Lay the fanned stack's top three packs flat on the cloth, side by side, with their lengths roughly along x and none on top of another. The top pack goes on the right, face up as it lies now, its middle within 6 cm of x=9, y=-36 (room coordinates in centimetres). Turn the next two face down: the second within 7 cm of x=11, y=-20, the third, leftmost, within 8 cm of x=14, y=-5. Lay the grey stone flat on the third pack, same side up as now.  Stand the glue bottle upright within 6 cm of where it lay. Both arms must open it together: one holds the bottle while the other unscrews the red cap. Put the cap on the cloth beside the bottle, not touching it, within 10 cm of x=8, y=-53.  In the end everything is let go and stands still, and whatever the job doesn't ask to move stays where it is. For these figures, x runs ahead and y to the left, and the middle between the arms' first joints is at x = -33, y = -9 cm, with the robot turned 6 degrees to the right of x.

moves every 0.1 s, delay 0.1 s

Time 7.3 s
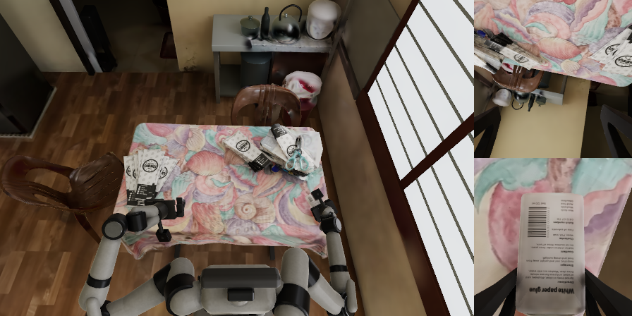C557 R604811386496582558585472545054e594761273 L446736357524572565404528505089e404738261

R500491506501488483490 L500513514504500488500
R500490507501488482490 L500512515505500489500
R499491506500488482490 L500511515505499489500
R499491505500488482490 L501511515504499489500
R500488506500488482490 L501511515504500489500
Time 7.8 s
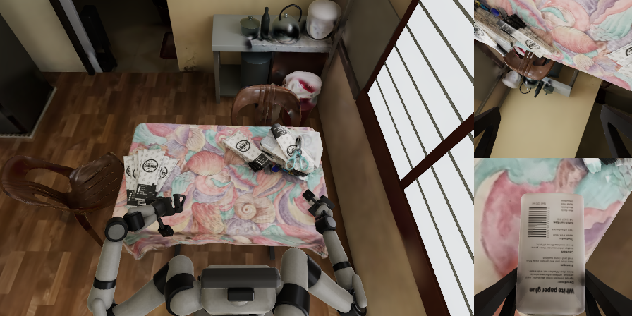C557 R603809388507581558563451561054e601754274 L445744364537561570411546507089e408746260

R500488506500489482490 L500512515505500489500
R500488506499489482490 L500511515505499488500
R499487506499488482490 L500511514504499488500
R501486505499489481490 L500511515504500489500
R500486504499489481490 L498511516505500489500
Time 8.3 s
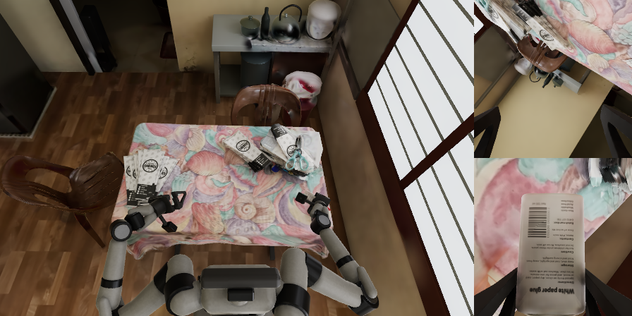C557 R602805389519579559532438572054e607744278 L446751371549548573422562511089e411752260

R499488503498489482490 L498511516505499489500
R501489503498490482490 L499511515504499489500
R502492502497491482490 L501511514504499490500
R500493501496491482490 L501511513504500491500
R501493500495491482490 L503511512504500491500
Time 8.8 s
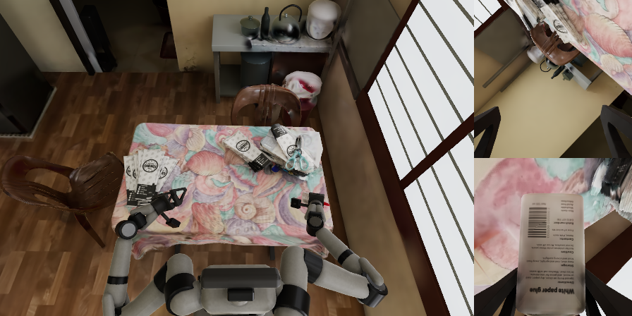C557 R600804389531574560499438578054e610735283 L447758378556533576435574516089e412756261

R501492500496491482490 L503511513504500492500
R501493499495491483490 L508510511504500494500
R500495497494491483490 L510509509504500496500
R499495496494491483490 L513508507504501496500
R498495496494491483490 L513508507504502496500
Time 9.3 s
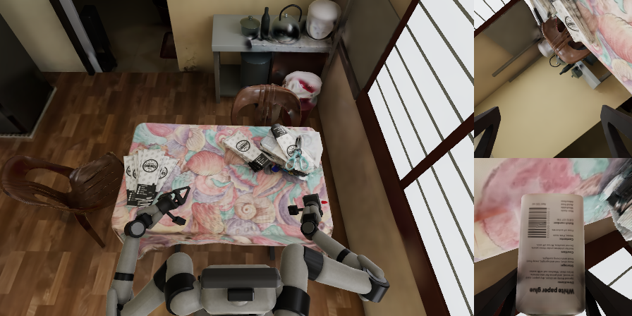C557 R599802387542569559468450581054e611732286 L452764383560523577443579521089e413758264

R498496495493492483490 L515508506504501498500
R498496495493492483490 L517508505504501500500
R498496494492492484490e501491506 L522507503504502500500
R497496493492492484490e501489506 L524505502505503501500
R500493495492493482490 L526504501505503502500
